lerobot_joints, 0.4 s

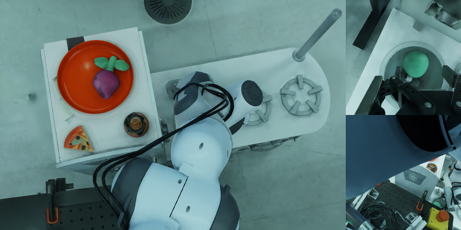R joints -31 76 -2 -81 30 140 1, 513 -260 -328, -2 39 -92, 85 49 19, 79. Camera 303 -170 967, 18 -2 -98, -11 -99 0
{"j1.pos": -30.8, "j2.pos": 75.6, "j3.pos": -2.0, "j4.pos": -80.6, "j5.pos": 30.5, "j6.pos": 139.7, "j7.pos": 1.2, "grip.pos": 90}

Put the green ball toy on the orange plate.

{"j1.pos": -30.8, "j2.pos": 76.5, "j3.pos": -2.0, "j4.pos": -79.7, "j5.pos": 30.4, "j6.pos": 140.0, "j7.pos": 1.1, "grip.pos": 90}
